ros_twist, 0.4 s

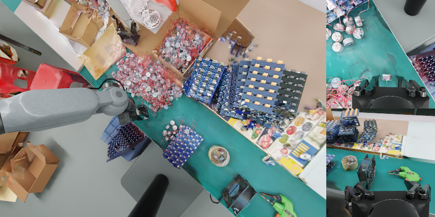R 290 -322 212, 77 23 -59, 28 -96 -2, 89. L 413 317 21, -11 -18 -98, -87 50 1, 37. Camera 559 113 719, -7 22 -97, 63 -75 -21

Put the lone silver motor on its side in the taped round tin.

right_twist: {linear: {x: 0.000, y: 0.000, z: 0.000}, angular: {x: 0.00, y: 0.00, z: 0.00}}
right_gripper: {position: 0.089}
left_twist: {linear: {x: 0.001, y: 0.002, z: 0.002}, angular: {x: 0.00, y: 0.01, z: 0.00}}
left_gripper: {position: 0.012}
